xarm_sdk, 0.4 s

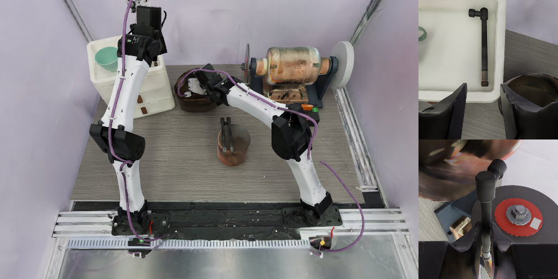R 497 -36 159, 77 -8 -63, 63 -5 78, 11. L 520 225 341, 84 25 -48, 28 -96 -1, 37. Camera -175 30 909, 49 2 -87, -4 -100 -4
right.set_servo_cartesian([497.3, -36.3, 159.3, 129.0, 0.6, 84.6])
right.set_gripper_position(105)
left.set_servo_cartesian([520.2, 225.1, 340.9, -179.4, -61.2, 15.6])
left.set_gripper_position(360)

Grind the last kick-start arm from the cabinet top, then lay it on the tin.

right.set_servo_cartesian([499.1, -36.4, 159.2, 128.8, 0.5, 84.6])
right.set_gripper_position(0)
left.set_servo_cartesian([547.6, 234.5, 319.7, -194.0, -57.6, 25.4])
left.set_gripper_position(248)
